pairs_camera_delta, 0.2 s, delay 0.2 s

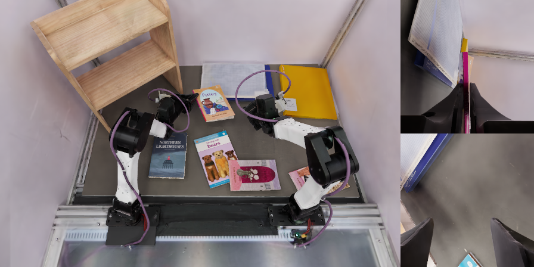R 210 -84 1044, -4 -34 94, 60 74 29, 59. L -23 -170 1083, 46 -70 55, 4 -60 -80, 5. Camera 954, -4 -48 -87

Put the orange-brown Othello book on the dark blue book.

R: position x=+24 y=-57 z=+12 rotation rx=+13.9 ry=-11.1 rz=+18.4 grip=+1 | L: position x=+0 y=+1 z=+2 rotation rx=-0.3 ry=+0.0 rz=+0.1 grip=-5
